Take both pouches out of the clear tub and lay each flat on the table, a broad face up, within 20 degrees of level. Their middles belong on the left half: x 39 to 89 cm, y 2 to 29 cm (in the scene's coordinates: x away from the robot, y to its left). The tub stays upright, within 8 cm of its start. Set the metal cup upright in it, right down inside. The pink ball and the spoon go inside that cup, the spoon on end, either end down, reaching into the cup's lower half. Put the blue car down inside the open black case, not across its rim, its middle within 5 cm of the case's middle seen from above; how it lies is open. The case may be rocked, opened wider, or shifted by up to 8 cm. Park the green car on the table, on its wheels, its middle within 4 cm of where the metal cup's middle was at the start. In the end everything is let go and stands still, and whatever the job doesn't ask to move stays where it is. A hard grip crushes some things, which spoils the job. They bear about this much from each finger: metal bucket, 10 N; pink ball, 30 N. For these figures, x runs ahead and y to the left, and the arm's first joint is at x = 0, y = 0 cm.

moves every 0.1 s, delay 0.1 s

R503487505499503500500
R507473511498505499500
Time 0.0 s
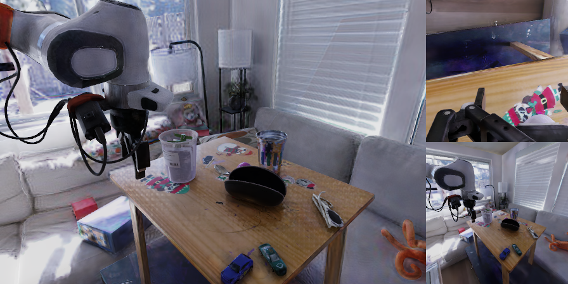C522 R450573391488598516445480581088e378492292

R520468533495516498460
R532467553491526498460
R542473568487533498460
R549479577485536499460
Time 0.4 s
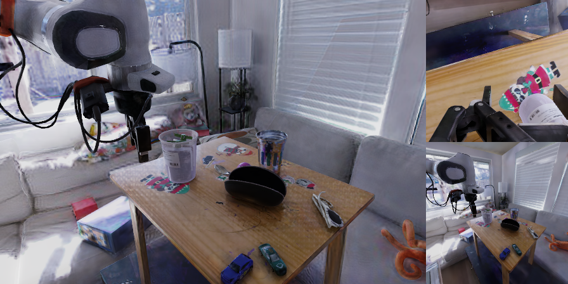C522 R455564399494599516459483590070e381490298

R549485574486534500467
R547487568487532501478
R538489552490525501488
R529489538492518501500
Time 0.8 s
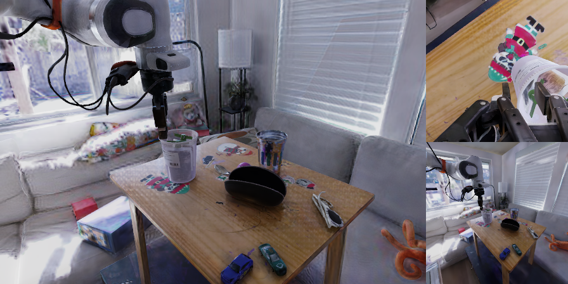C522 R466560419500600506490494599034e396487316

R518490522495511501500
R510490510496506500500
R505490503497504500500
R503491500498503500500
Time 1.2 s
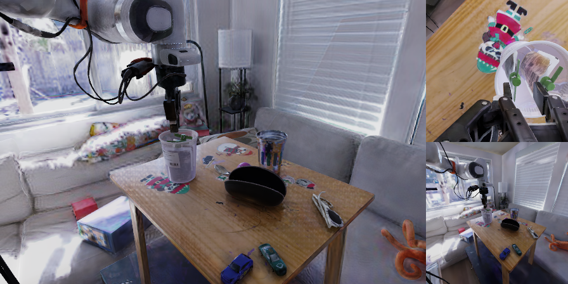C522 R472560427500600502501498600032e405489325

R502493499
R502494498
R501496499
R501498500
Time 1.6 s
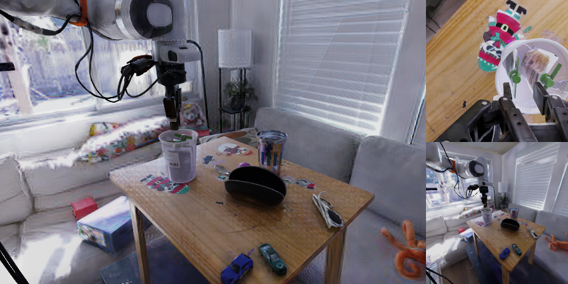C522 R472558426500600501503499600032e406489326

hold
hold
hold
hold
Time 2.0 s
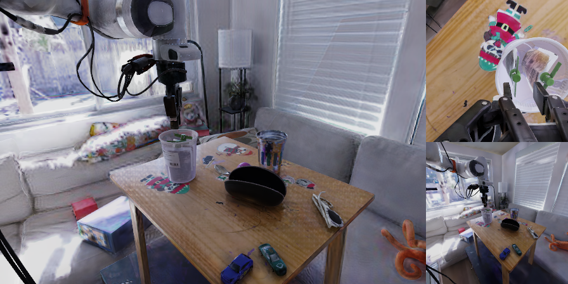C522 R472558426500600500504500600032e406489326

hold
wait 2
R500505501500488500500
R501510503500477500500
R501509503500479500500
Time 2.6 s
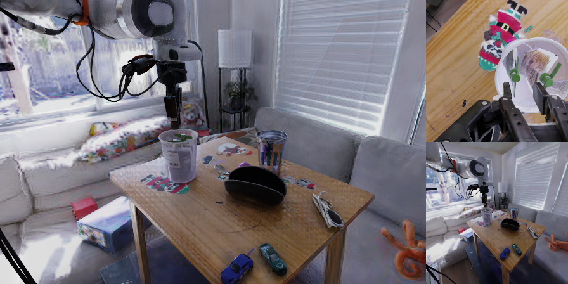C522 R472558427500600500499500600032e406489326

R502508503500486500500
R502522502500492499500
R502537502501495499500
R501546502501497499500
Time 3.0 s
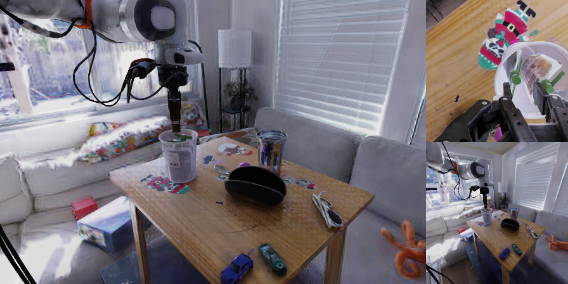C522 R472561427499600499487501599032e408490327

R500548500501497499500
R499535499501497499500
R499520499502497499500
R499508499502498498500
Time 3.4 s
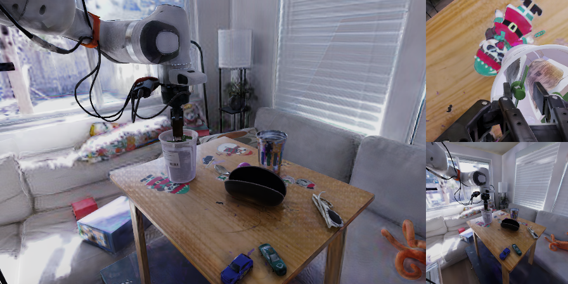C522 R473573428498600498486502599032e409490329

R499502499502498498500
R499501499502498498467
R499501498502498498467
R498501497501498498470
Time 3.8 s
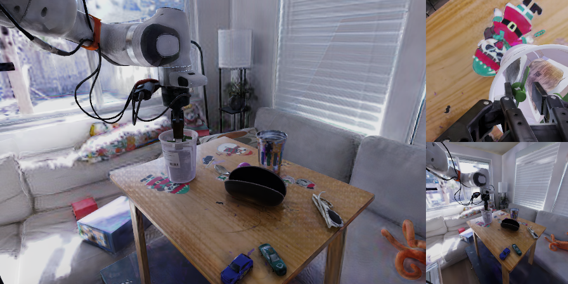C522 R473574428499600499485501599025e409490329

R498501496501498499480
R498501497501499499482
R498501497500500500482
R499501497500500500482
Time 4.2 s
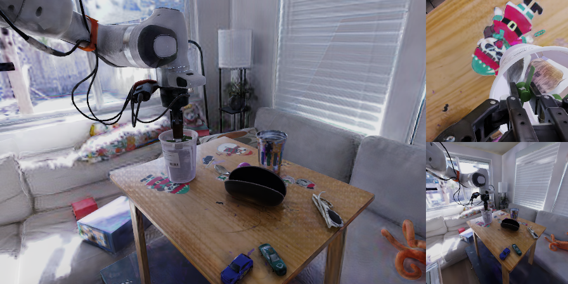C522 R473574428500600500484500599018e408490328

hold
hold
hold
hold
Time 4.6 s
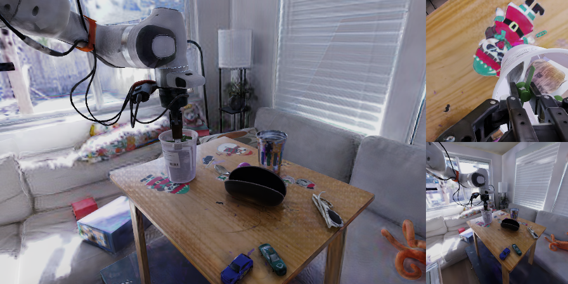C522 R472574427501600500484500599018e407489327

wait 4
R500484501
R500467501
R500439501
R500414503
R500398504
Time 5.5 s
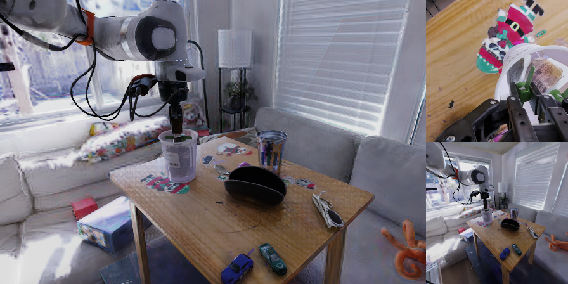C522 R473567426500600499484501599018e407489327

R500393505
R497399501495497498490
R495408498489493496490
R490453493478487490490
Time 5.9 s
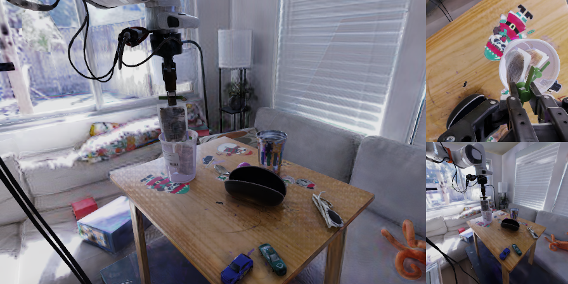C522 R471537424503600497482503598018e406489327

R486495491469482486490
R482538489463479484490
R479561486461478482490
R479573480460477481490
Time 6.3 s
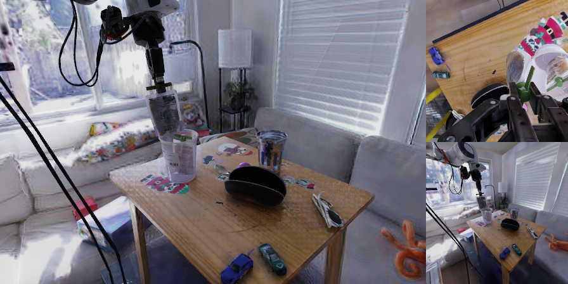C522 R465535419520593470467535588018e407491332

R479575473460477481490
R482577473464479482490
R486578476469481483490
R493573485478486486490
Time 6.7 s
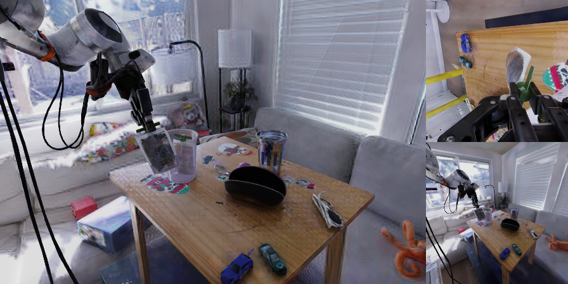C522 R457560412545569444459572556018e405492337

R499568493485489489490
R503549500493494493490
R504533505498497496490
R504514508501499497490
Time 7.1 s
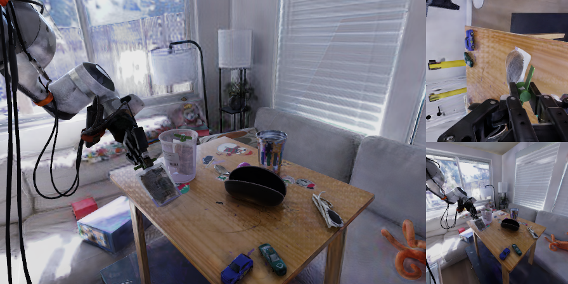C522 R455580407557554438461584537018e405494343

R503502509503500497490
R502498509503500498524
R501498510503500498524
R498507513503500498524
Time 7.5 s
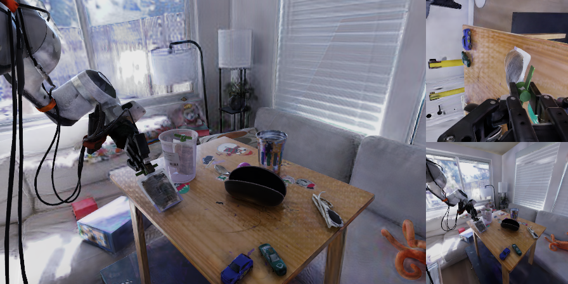C522 R456584407558552438461585535022e407495345

R495516516503500498515
R492523518503500498506
R491527519503500498500
R494520517503500498500
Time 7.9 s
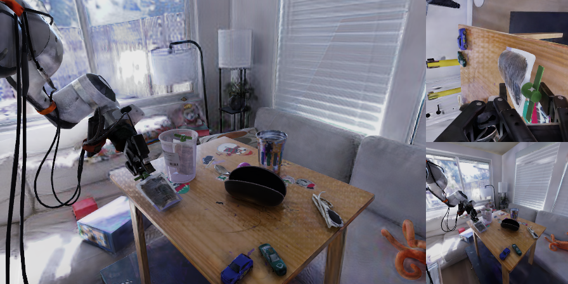C522 R454588408558553438461585536042e407496347

R498511515503501498500
R500503513503501498500
R501499513503501498500
R501498513503500498500
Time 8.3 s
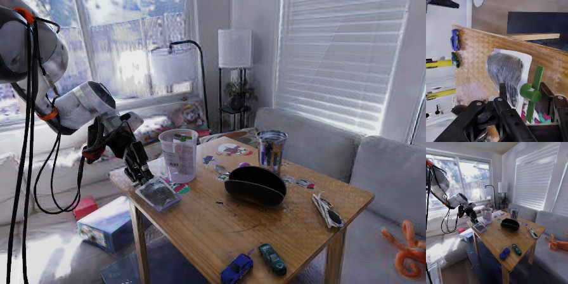C522 R453593409558552438461585535042e408498349

R501498513503500499500
R500499512
R500500508
R500501505
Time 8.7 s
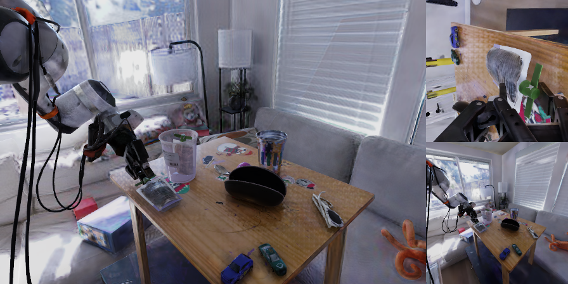C522 R453592411559553439462585537042e408498350

hold
hold
R501499498
R501498497
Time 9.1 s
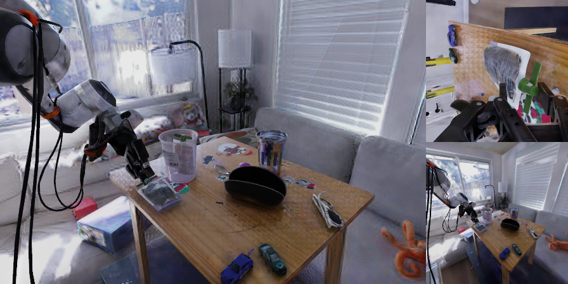C522 R453592413559553440462584538042e409498351

R500498497
R500498498
R500498498
R500498498
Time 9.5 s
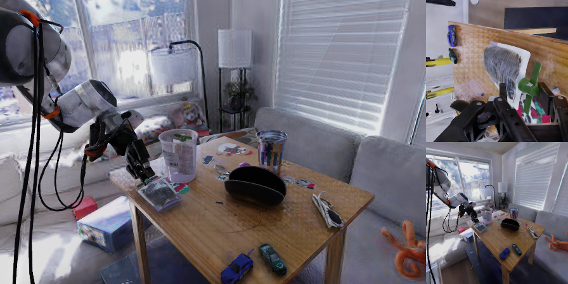C522 R453592413559554439462584538042e409498351

R500498498
R500498498
R500498498
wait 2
R491490508501501500500
R483481516
R480459519510510502500
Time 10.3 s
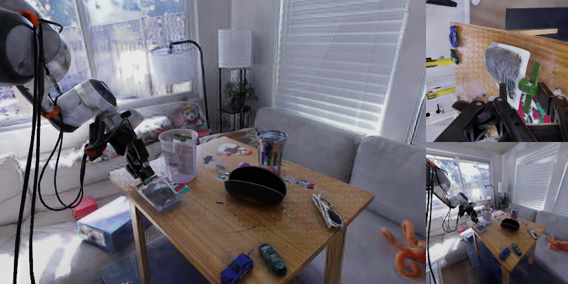C522 R453591413559553439463585538042e409498351

R480441519519518505500
R486431514528527508500
R493425509533531509500
R504434509535534509500
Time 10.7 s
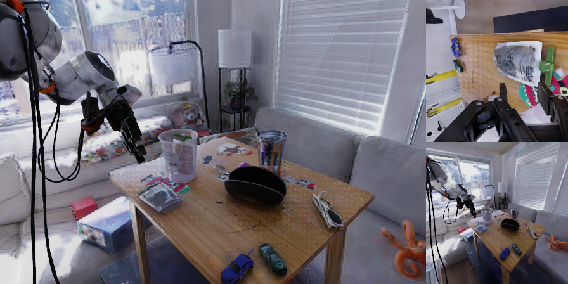C522 R448575418548565441468576557042e407496347

R511446512535534509500
R521468521535534510500
R529486531536534510500
R541505540536535510491
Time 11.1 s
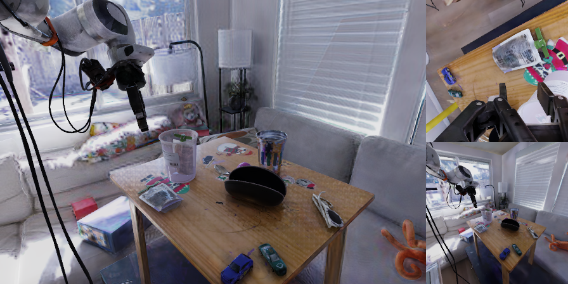C522 R453556421524587456488547587042e406492337

R549516546535535509491
R548522545531532508493
R544524543528528508500
R530521535521522506500
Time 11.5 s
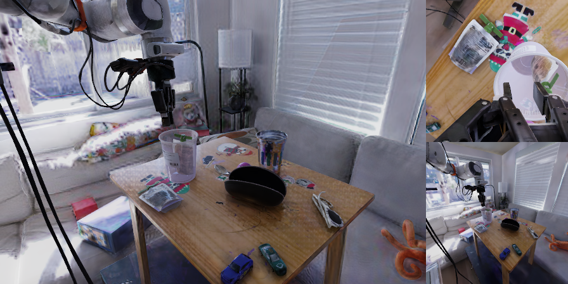C522 R468558431507598484516515598032e411492335

R520518527515516505500
R508512518509510504500
R501508512506507503500
R498506509504505502500
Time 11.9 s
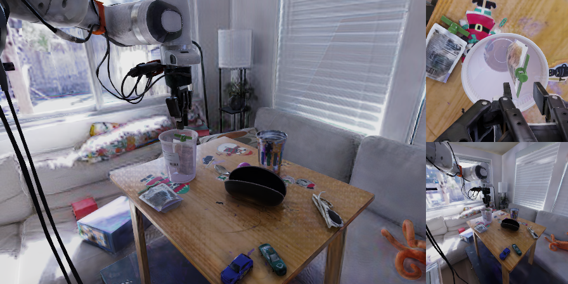C522 R475562438502600497529503596032e414493336

R498505507504504502500
R498506506503503502500
R498506506503503502500
R499505504502502501500
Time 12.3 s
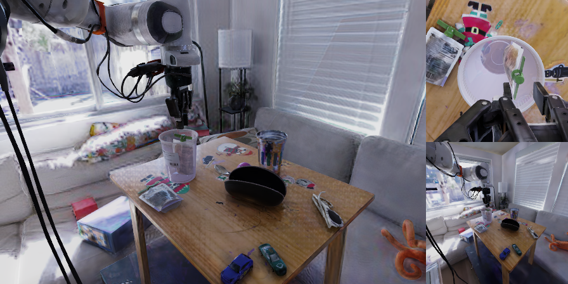C522 R475562439501600498531501595032e414493336

R500504502
R500502501
hold
hold
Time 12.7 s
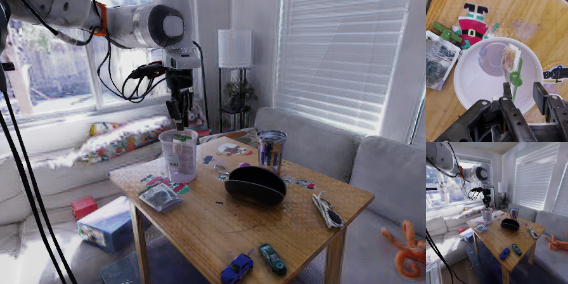C522 R475564439500600500532500595032e414493336

hold
hold
hold
hold
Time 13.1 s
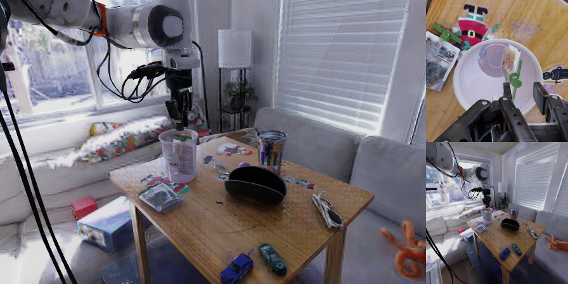C522 R475564440500600500532500595032e414493336

hold
R500504498500494500500
R500509497500488500500
R500520497500489500500
R500529497500492500500
R500529497500495500500
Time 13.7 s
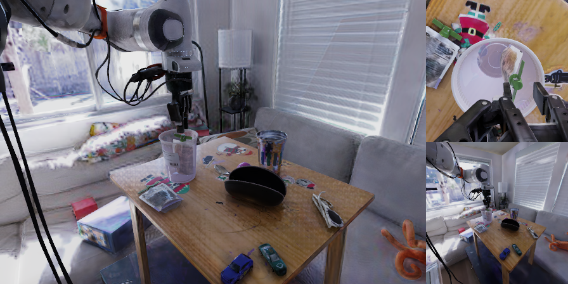C522 R475567440500600500526500597032e414493336

R500527497500496500500
R501517497500497500500
R501510498
R501503499
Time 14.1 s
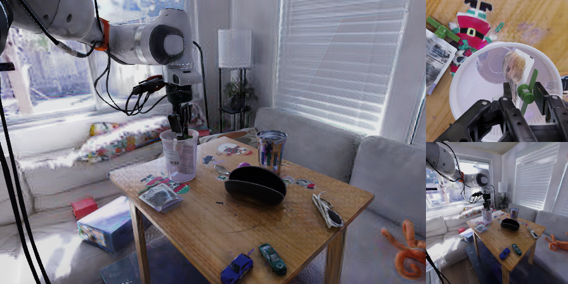C522 R475574439500600500525500597032e414493336

R501500499
R501499499500497500467
R501499499500497500467
R501499499500497500470
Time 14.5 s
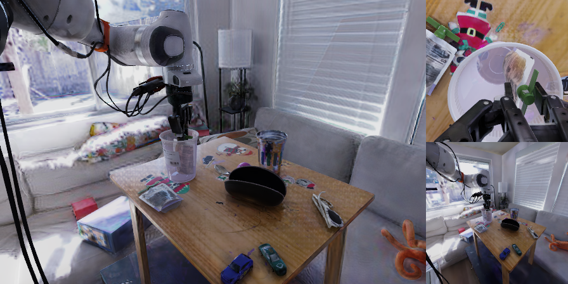C522 R475574439500600500525500597025e414493336

R501499499500497500480
R501499499500497500481
R501499499500498500481
hold
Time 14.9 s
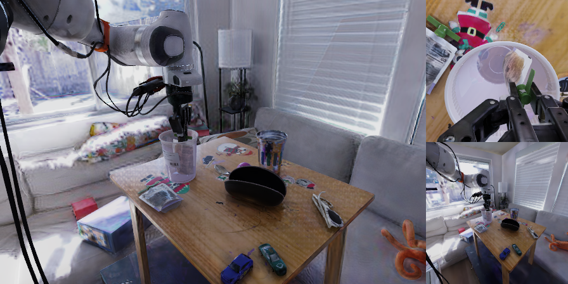C522 R475574439500600500523500597019e414493336

hold
hold
hold
hold
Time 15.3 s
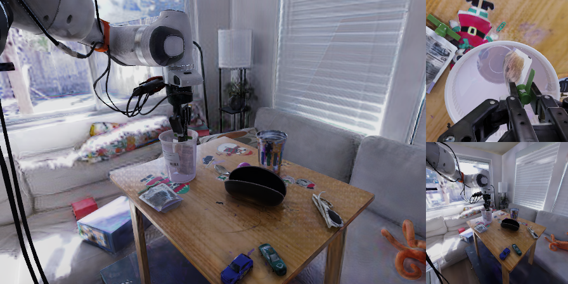C522 R475574439500600500522500598019e414493336

hold
hold
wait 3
R499482501
R499466501
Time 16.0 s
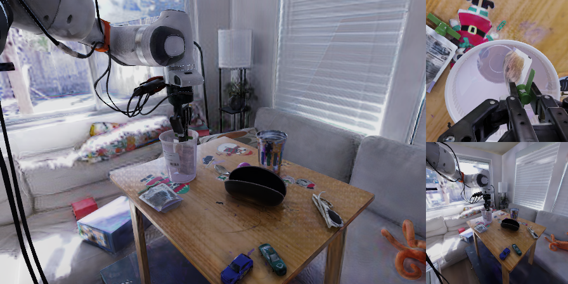C522 R475574439500600500522500597019e414493336

R499439500
R499419500
R499406501
R498403503
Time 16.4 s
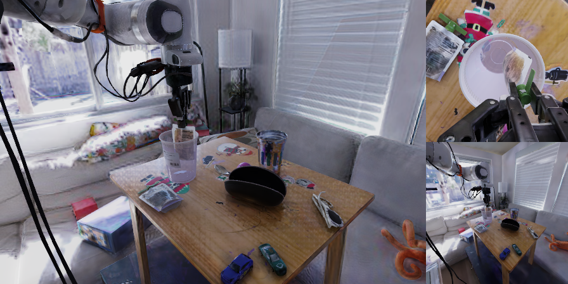C522 R475558438501600500523499597019e414493335

R503408511497495498490
R508422520494491495490
R513447524493491494490
R524484540489484488490
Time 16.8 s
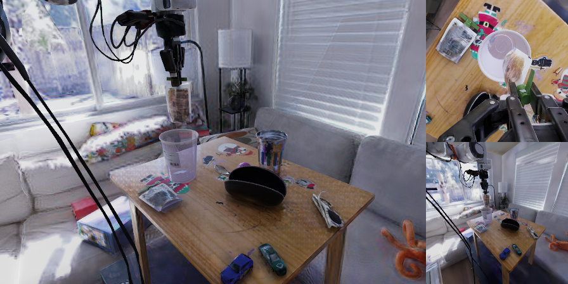C522 R473528436504600499517500599019e415495339

R534512552485476481490
R539540560481470476490
R537557564479467474490
R535563561477465474490
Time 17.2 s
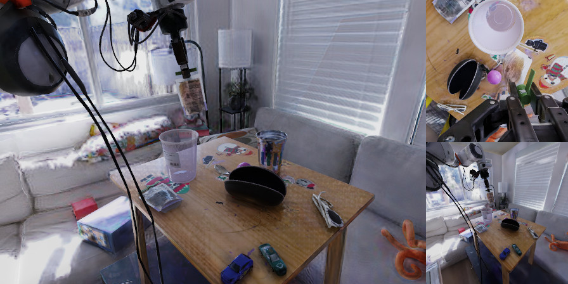C522 R481529448525596488493514599019e420503354

R534562555476464474490
R529559542473464476490
R524555533470463478490
R517551521466464482490
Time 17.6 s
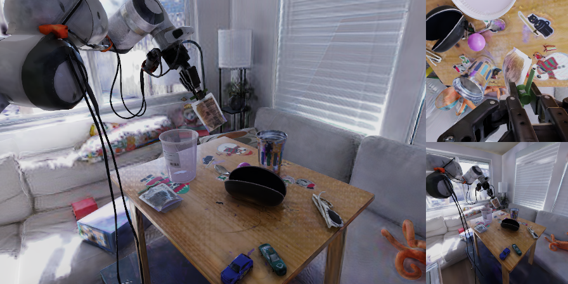C522 R489547463549585481468538587019e419511364

R512548514464465484490
R508546510462466486490
R506546508461467487490
R504550506468473489490
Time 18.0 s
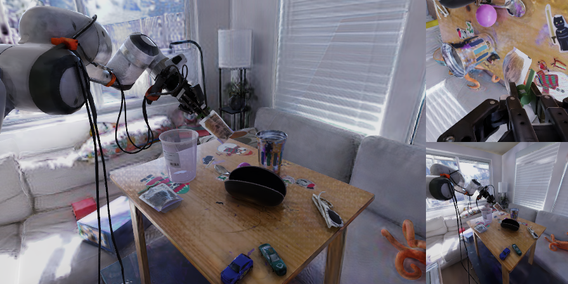C522 R493563468568569476450568553019e417514368

R503554506475478491490
R502545505485486493490
R502533504492491494490
R502516505496494495490
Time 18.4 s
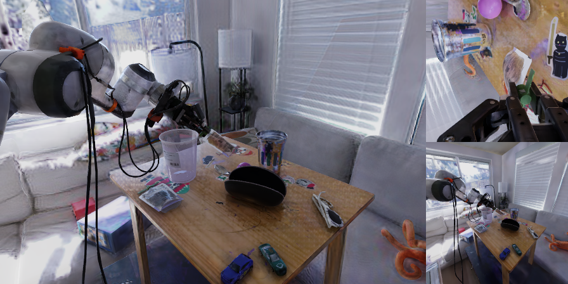C522 R493581468578557475446582518019e416516371

R502504506498496496490
R500500506500497496523
R499501507500497496523
R495509508500497496523
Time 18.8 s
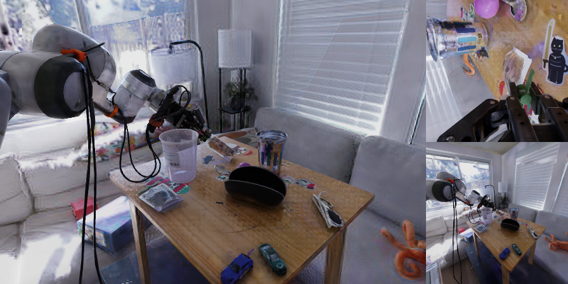C522 R494584468579556475446583516023e416517371

R491518509500497496514
R488525509500497496505
R487530510500498496500
R492523510501498496500
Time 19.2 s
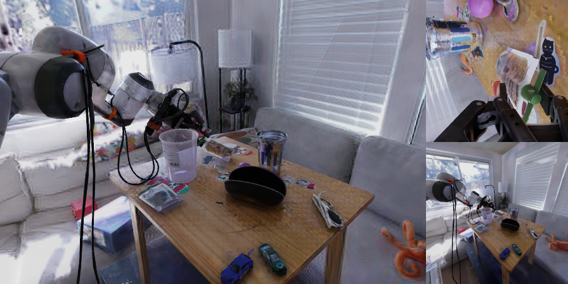C522 R491587468579556475446583514042e416517372

R496515509501498496500
R500507508501498496500
R501503508501499495500
R501502508501499495500
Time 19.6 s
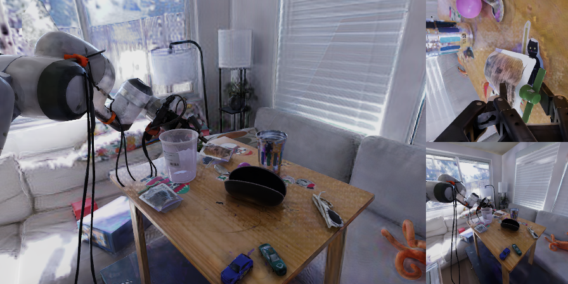C522 R489592468579556475445583514042e415519373

R501502508502499495500
R500503507501499496500
R500503505
R500502503
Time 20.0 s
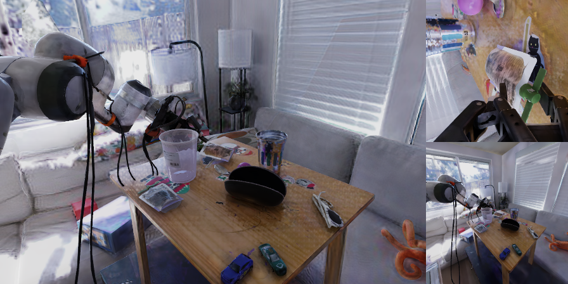C522 R489592470581554476448584514042e415519374

R501501502
R501499502
R501499501
hold
hold
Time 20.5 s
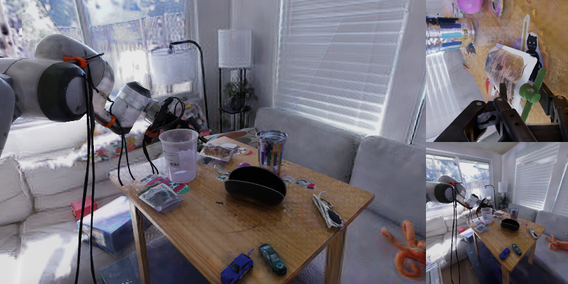C522 R489592470582553476449585514042e414520374

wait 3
R487492504
R475483507
R482467497502501507519
R493455484504503513519
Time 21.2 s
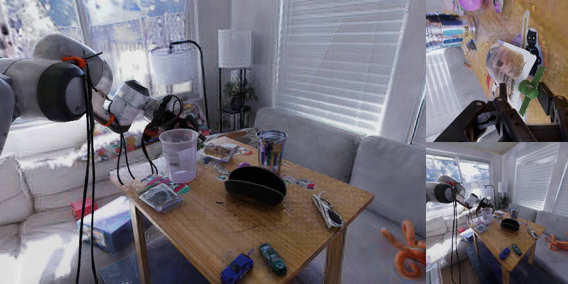C522 R487590472582553478450585515043e414519374

R519462459508506525516
R540472439512508534507
R553485428515509540500
R556493421517509542500
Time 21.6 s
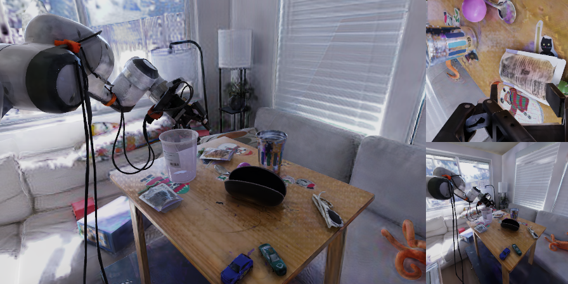C522 R494580465566572478434570527061e418513366

R550498422517508541500
R543500426518507541500
R532501438517506537500
R526500448515505533500
